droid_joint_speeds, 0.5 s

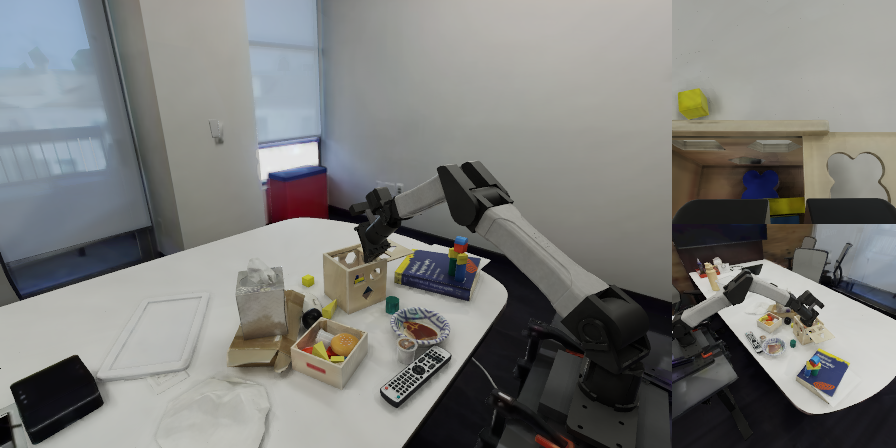R joints -23 157 125 -14 -5 -4, 593 -241 115, 67 -20 -72, -30 -96 -1, 0. Camera 42 539 602, 61 -71 -36, -76 -65 -2

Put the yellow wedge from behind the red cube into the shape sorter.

[0.11, -0.46, -0.29, -0.08, 0.12, 0.14, 1.00]
